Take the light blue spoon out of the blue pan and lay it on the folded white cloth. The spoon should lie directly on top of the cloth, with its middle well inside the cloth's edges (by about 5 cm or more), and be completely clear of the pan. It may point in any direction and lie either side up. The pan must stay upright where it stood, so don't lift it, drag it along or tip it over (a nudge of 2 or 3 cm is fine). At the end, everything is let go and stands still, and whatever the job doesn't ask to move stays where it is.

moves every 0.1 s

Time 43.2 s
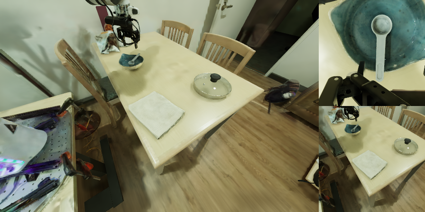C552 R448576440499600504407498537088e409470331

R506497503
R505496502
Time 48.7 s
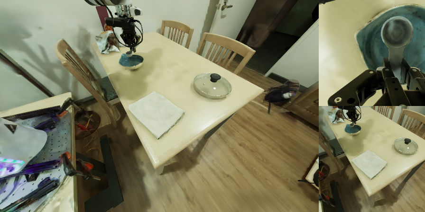C552 R454575427501600502408500538019e409463325

R501502503
R501502503
R501502503
R501502503
R501503503
R501503502
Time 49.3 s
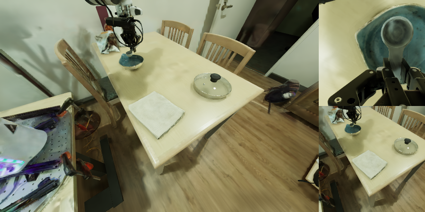C552 R455575428501600502408500539019e409463325

R500503502
R500502502
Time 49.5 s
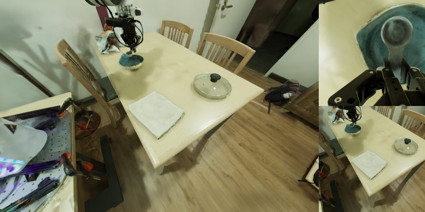C552 R455576428500600502408500539019e409464325

hold
hold
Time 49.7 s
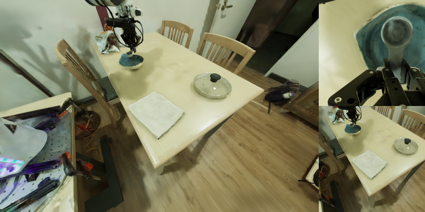C552 R455576428500600502408499539019e409464325

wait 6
R506497486
R510493473
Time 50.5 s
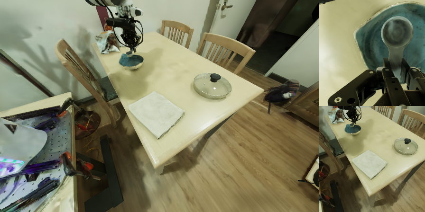C552 R455576428500600502408499539019e409464325

R518489451
R522484431
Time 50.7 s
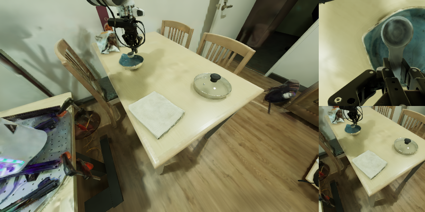C552 R457576425500600501408499539019e410464324

R524482414
R524481405
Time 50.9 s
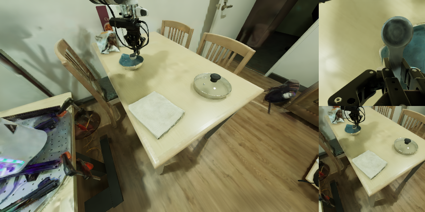C552 R464573412499600500408499539019e410458317

R522485400
R520489399
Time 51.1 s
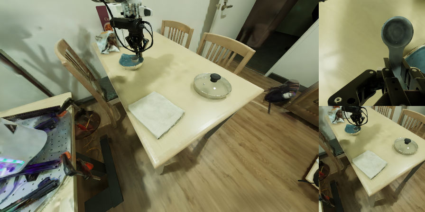C552 R470571399498600500408498539019e408453310

R519495399
R520498400
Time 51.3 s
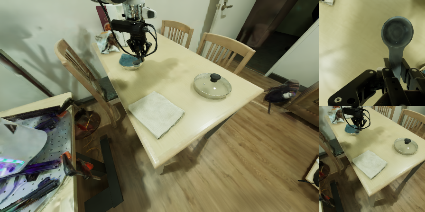C552 R473571388498600500408498539019e406450305

R520501401
R521501403
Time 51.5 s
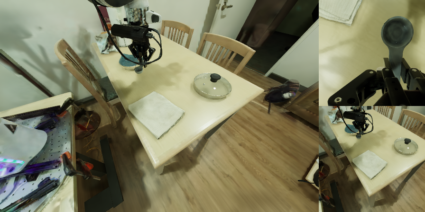C552 R479572370498600500408498539019e404447299

R521504405502500498490
R521505407502500498490
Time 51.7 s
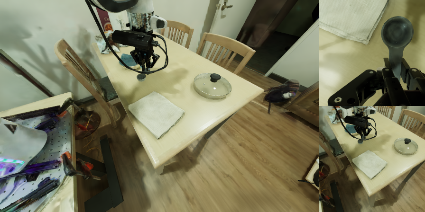C552 R484573356498600500408498539019e403445296

R520513410502500497490
R520520414502500497490
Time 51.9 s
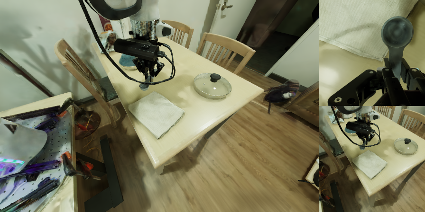C552 R488575343498600501408498539019e403445292

R516530427502500497490
R513537439
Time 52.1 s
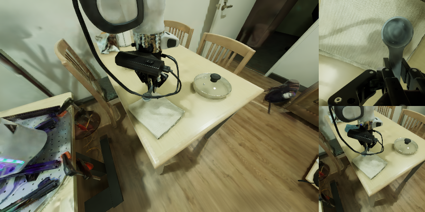C552 R492579331498600501408498539019e404445290

R508542459
R505545473
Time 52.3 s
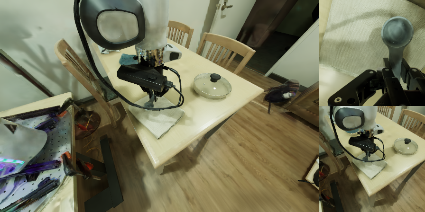C552 R493585324498600501408498539019e408447289

R503539486
R502532492
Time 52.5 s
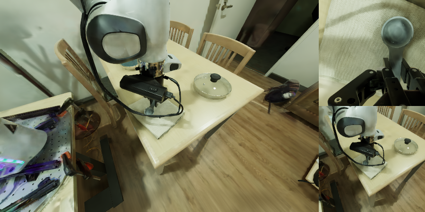C552 R493591323498600502408497540019e411449289

R502519494
R502509495
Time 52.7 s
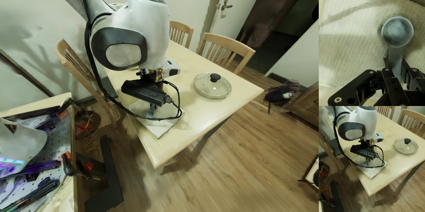C552 R493594323498600502408497540019e413450289

R503502495500499497490
R503499495499499497490
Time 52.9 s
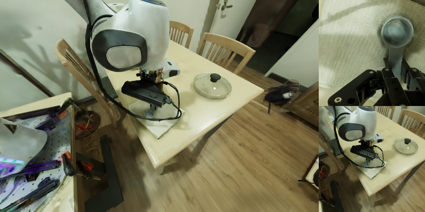C552 R493595323497600503408497540019e414450289

R503499495499499497490
R503499495
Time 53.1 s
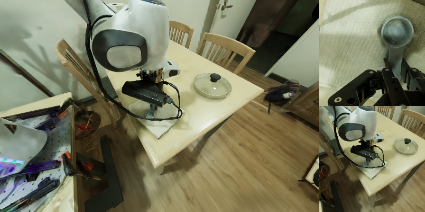C552 R494595322498600502408498539019e414450289

R502499496
R500499497
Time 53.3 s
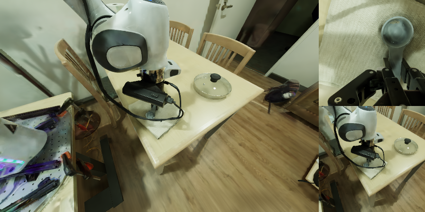C552 R495595322500600502408499538019e414450289

R498500498
R497500498
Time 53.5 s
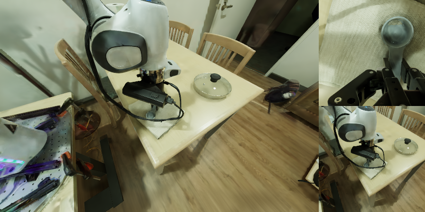C552 R495595322500600502408499538019e414450289

R497499499
R498499499
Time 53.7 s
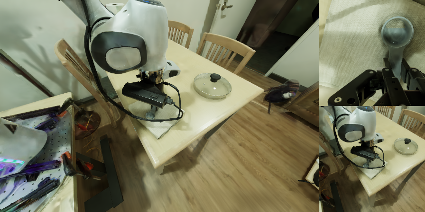C552 R494595321500600502408499538019e414450289

R498498500
R499498500
R499498500
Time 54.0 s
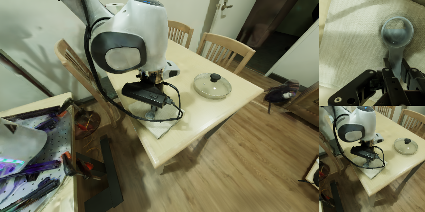C552 R494595321500600502408499538019e414450289

R499498500
R499498500
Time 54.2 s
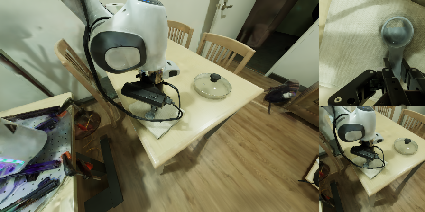C552 R494595321500600502408499539019e414450289

hold
hold
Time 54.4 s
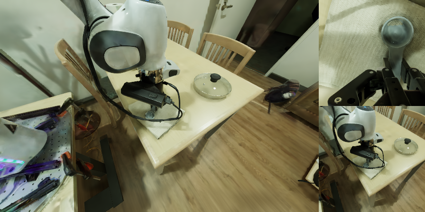C552 R494595321500600502408500539019e413450289

hold
hold
hold
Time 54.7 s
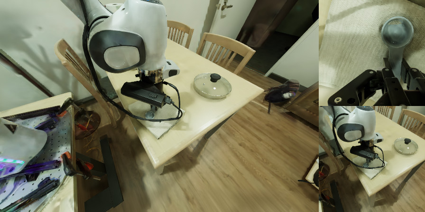C552 R494595321500600502408500539019e413450289

R500500500500500500540
R500500500500500500540
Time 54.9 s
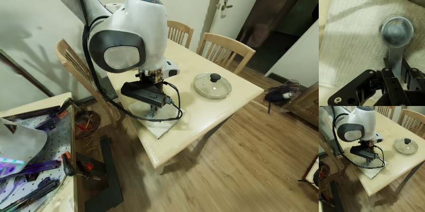C552 R494595321500600502408500539019e413450289

R500500500500500500540
R500500500500500500533
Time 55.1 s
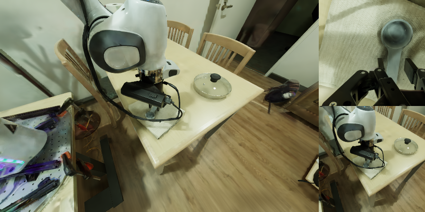C552 R494595321500600502408500539037e413450289

R500499500500500500524
R500498500500500500515
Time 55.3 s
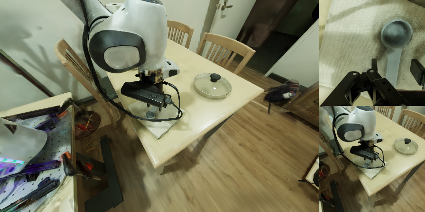C552 R494595321500600502408500539058e413450289

R500490500500500500513
R499481500500500500507
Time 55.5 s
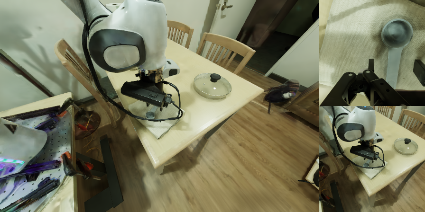C552 R494594321501600502408500539065e412449289

R498467500500500501511
R497455499500500501506
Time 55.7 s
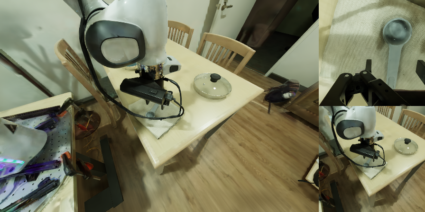C552 R495591321501600501408501539070e411448289

R496448500501500502511
R495446501501500502507
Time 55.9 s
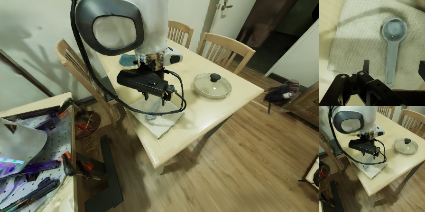C552 R495584321502600501408501539076e406446288

R495452501502500502511
R496459501502499502506
